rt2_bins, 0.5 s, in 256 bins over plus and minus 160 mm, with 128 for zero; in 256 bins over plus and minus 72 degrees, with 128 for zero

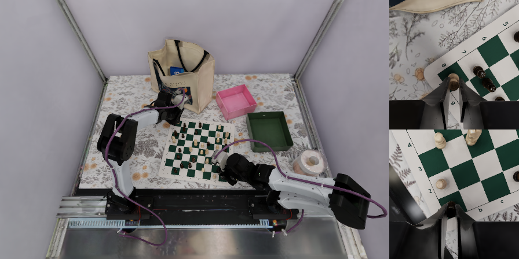R 125 -100 41, 35 57 -75, 85 -52 0, 12. L 425 114 39, 48 -43 -76, -67 -74 0, 12. Camera -175 6 964, 50 2 -86, 0 -100 -2

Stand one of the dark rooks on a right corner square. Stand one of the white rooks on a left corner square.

0 127 129 125 127 129 129 170 128 128 123 128 128 128 170
